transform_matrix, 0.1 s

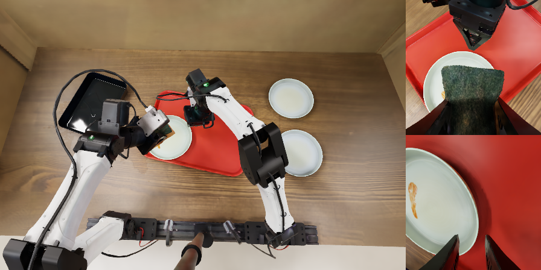R 374 44 70, -8 33 -94, 28 -90 -34, 25. L 295 139 182, 40 -48 -78, -76 -65 1, 40. Camera 50 -14 874, 33 2 -94, 3 -100 -1
right matrix: 0.958 0.276 -0.078 0.374 0.286 -0.899 0.333 0.044 0.022 -0.342 -0.940 0.070; gripper: 0.025
left matrix: 0.514 -0.758 0.400 0.295 -0.587 -0.652 -0.481 0.139 0.625 0.012 -0.780 0.182; gripper: 0.040

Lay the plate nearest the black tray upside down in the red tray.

right matrix: 0.961 0.258 -0.099 0.364 0.277 -0.906 0.320 0.044 -0.006 -0.335 -0.942 0.046; gripper: 0.026
left gripper: 0.000
